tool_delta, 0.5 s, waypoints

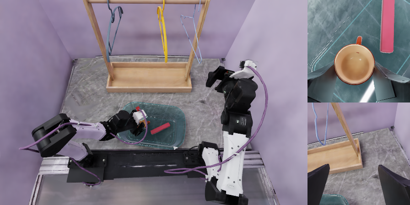R 286 547 456, 8 11 99, 97 22 -10, 87. L -65 897 384, 73 52 44, 51 0 -86, 58. Camera 940, 0 86 51, 100 -1 0

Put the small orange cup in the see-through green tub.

R500500500 L504499500501502500459
